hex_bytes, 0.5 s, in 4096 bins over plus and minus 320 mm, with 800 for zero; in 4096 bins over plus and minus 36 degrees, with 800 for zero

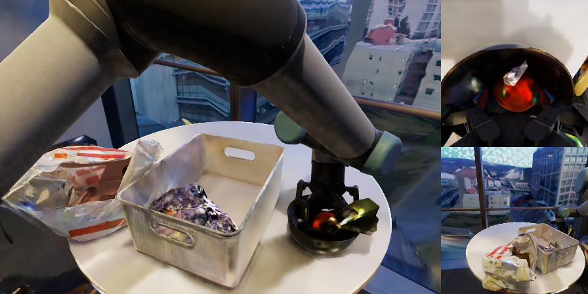R 251 481 510, 0 95 -31, 90 -13 -41, 81. Camera 534, -1 47 89, 100 2 0

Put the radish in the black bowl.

8047FF7E68008008000E4
